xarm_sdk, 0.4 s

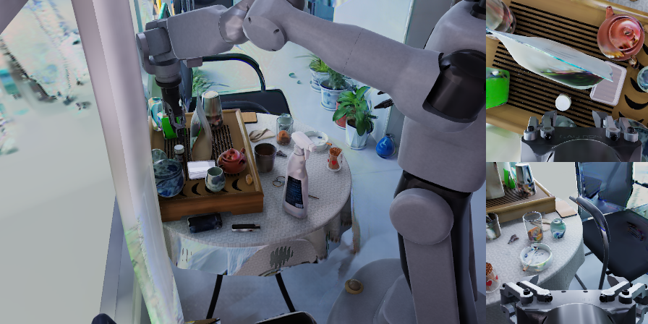R 296 -322 150, 77 23 -59, 28 -96 -1, 101. L 670 232 169, 1 -6 -100, -88 47 -4, 55. Camera -102 963 867, 47 -64 -61, -81 -59 -1
right.set_servo_cartesian([295.9, -321.9, 149.6, -179.1, -53.8, 15.6])
right.set_gripper_position(850)
left.set_servo_cartesian([670.2, 231.8, 168.6, -177.7, -2.9, -118.4])
left.set_gripper_position(461)

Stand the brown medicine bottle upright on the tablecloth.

left.set_servo_cartesian([681.1, 226.5, 159.2, -177.3, -3.8, -123.9])
left.set_gripper_position(457)
